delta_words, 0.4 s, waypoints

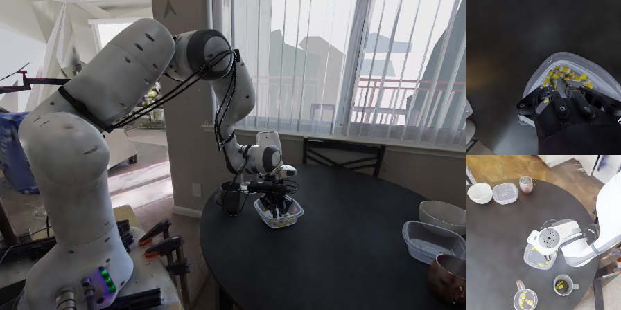R 183 589 775, 17 97 -16, -78 23 59, 25. Camera 611, 0 38 92, 100 -1 0

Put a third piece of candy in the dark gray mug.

R right 7 down 4 away 4 tipright 2 close 1
